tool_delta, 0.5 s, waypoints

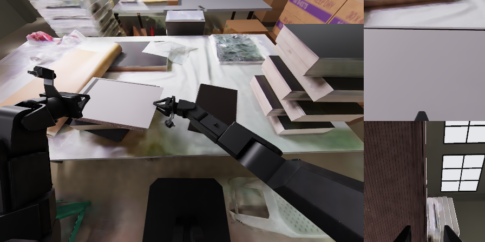R -128 433 352, -98 0 19, 1 -100 1, 23. L -342 303 282, 14 50 86, 99 1 -17, 0. Base. Camera 564, -1 86 52, 100 1 0

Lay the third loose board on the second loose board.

R500502502500499499501 L500500500501499499501
